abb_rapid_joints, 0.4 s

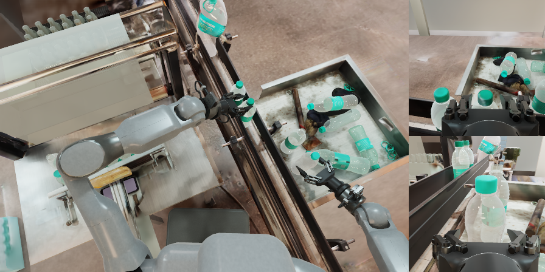R joints 5 -25 -68 110 74 12 -34, 413 -391 206, 75 54 -40, 58 -81 0, 88. L joints 121 67 -87 -89 -113 12 5, 606 -132 360, 45 -75 -48, -86 -51 0, 53. Camera 116 27 1228, 37 1 -93, 2 -100 0
T_ROB_R: MoveAbsJ [5.0,-24.8,-67.8,110.3,74.1,12.1,-33.6], vmax, fine, tool0;
T_ROB_R: g_MoveTo 88.1;
T_ROB_L: MoveAbsJ [121.0,66.5,-86.5,-89.3,-112.8,12.1,4.9], vmax, fine, tool0;
T_ROB_L: g_MoveTo 53.4;

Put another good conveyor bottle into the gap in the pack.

T_ROB_R: MoveAbsJ [5.0,-24.8,-68.0,110.1,74.1,12.3,-33.6], vmax, fine, tool0;
T_ROB_R: g_MoveTo 89.4;
T_ROB_L: MoveAbsJ [124.0,69.6,-86.5,-86.4,-112.5,10.6,4.1], vmax, fine, tool0;
T_ROB_L: g_MoveTo 7.0;
